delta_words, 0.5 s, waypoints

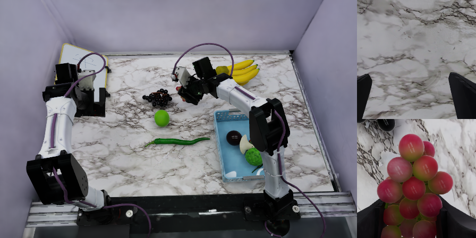R 50 886 617, -54 75 37, 36 -19 91, 47. L -321 791 469, 1 89 46, 100 -1 0, 89. Camera 964, 0 87 49, 100 0 0

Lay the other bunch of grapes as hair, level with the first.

R right 12 down 31 away 13 tipnear 3 ccw 17 close 44 L right 0 tipaway 0 open 1
